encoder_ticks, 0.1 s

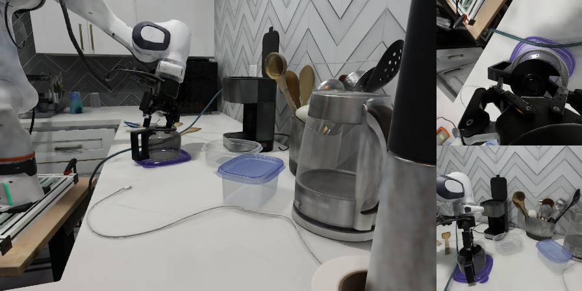R joints -1 -2 1 -123 -18 108 48, 467 -71 91, -24 -29 -93, 61 70 -37, 87. Camera 564 -936 272, 10 96 -26, 99 -11 1
2032,2029,2059,643,1848,3275,2595,87

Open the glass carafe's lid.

2055,2094,2078,729,1795,3155,2634,87
